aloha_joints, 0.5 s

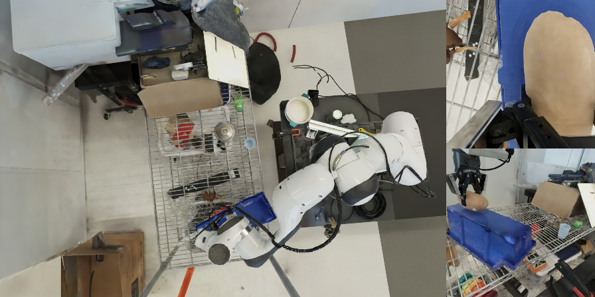R joints 7 47 25 -82 -22 124 12, 655 312 168, 0 0 -100, -43 90 0, 50. Camera 633 78 1524, 0 -9 -100, -100 4 0
[0.115, 0.815, 0.438, -1.424, -0.391, 2.160, 0.207, 0.57]

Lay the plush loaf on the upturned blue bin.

[0.124, 0.838, 0.431, -1.414, -0.397, 2.168, 0.210, 0.12]
